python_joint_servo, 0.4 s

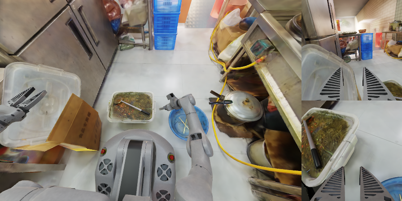R joints -21 -28 -24 -69 2 -59 57, 564 -177 271, 19 49 -85, 56 -77 -32, 44. L joints 85 25 -86 -144 -52 59 -43, 391 481 774, 96 -15 -22, -17 -98 -8, 59. Camera 125 -138 1208, 48 7 -87, 7 -100 -4
right.servo_j([-0.370, -0.484, -0.413, -1.212, 0.040, -1.031, 0.988])
right.gripper.move(0.044)
left.servo_j([1.478, 0.442, -1.500, -2.510, -0.909, 1.038, -0.753])
left.gripper.move(0.059)

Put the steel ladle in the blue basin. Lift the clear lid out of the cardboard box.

right.servo_j([-0.303, -0.444, -0.491, -1.252, 0.018, -1.071, 1.012])
right.gripper.move(0.045)
left.servo_j([1.516, 0.583, -1.601, -2.370, -0.993, 1.078, -0.766])
left.gripper.move(0.060)
